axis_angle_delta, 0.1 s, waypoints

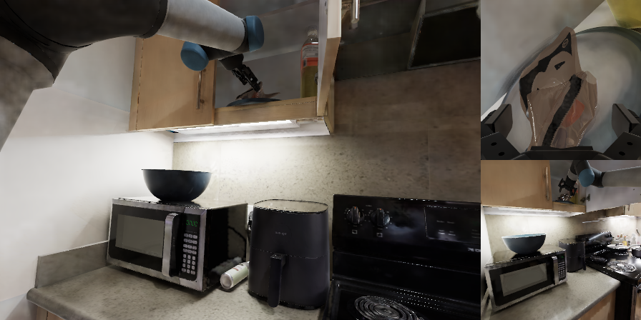R 741 52 726, 89 -22 -41, -43 -71 -55, 85. Camera -30 -256 376, 91 40 9, 40 -92 4

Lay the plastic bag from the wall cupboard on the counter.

position: 4.0 -0.9 -1.7; rotation: -0.09 -0.98 0.17 0.2
